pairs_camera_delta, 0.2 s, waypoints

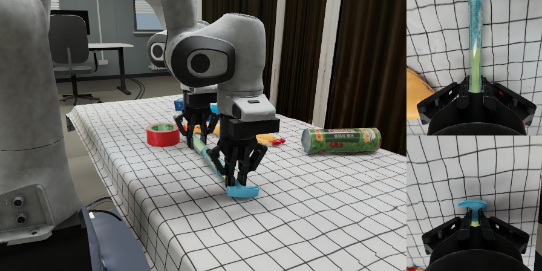R 69 99 682, -1 95 32, -95 10 -31, 15. L -18 19 926, -1 95 32, -95 10 -31, 26. Camera 337, 1 -95 -32

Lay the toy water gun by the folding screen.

R: position x=+0 y=-15 z=-5 rotation rx=+0.0 ry=+0.2 rz=-0.1 grip=-15 | L: position x=+0 y=-15 z=-5 rotation rx=+0.0 ry=+0.1 rz=+0.1 grip=-26
